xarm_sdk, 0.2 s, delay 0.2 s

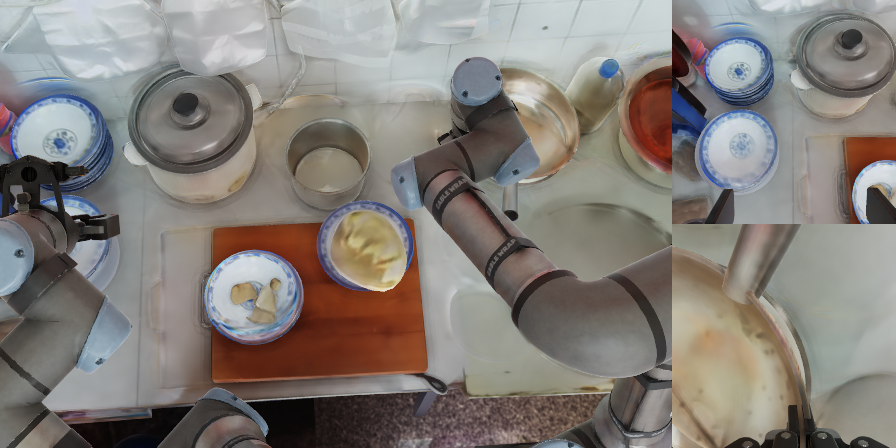R 618 -268 128, 16 -14 -98, -35 92 -19, 6. L 371 369 438, 49 2 -87, 0 -100 -2, 88. Camera -90 31 1519, 37 -2 -93, -7 -100 0
right.set_servo_cartesian([618.1, -268.2, 128.2, -169.0, 5.8, -157.8])
right.set_gripper_position(53)
left.set_servo_cartesian([370.7, 369.3, 438.5, -178.7, -29.0, -0.6])
left.set_gripper_position(850)

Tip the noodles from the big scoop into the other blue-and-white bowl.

right.set_servo_cartesian([618.0, -267.6, 117.5, -169.0, 5.8, -157.3])
right.set_gripper_position(250)
